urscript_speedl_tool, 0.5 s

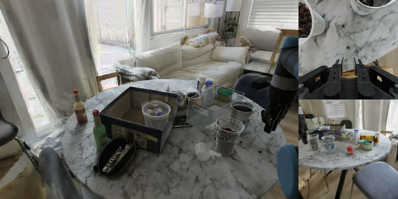R 419 394 533, 0 100 0, 89 0 46, 21. Camera 520, -1 46 89, 100 3 0

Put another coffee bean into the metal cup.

speedl(in_tool([-0.002, -0.003, 0.055, 0.00, 0.00, 0.00]), a=5)
rq_move(192)
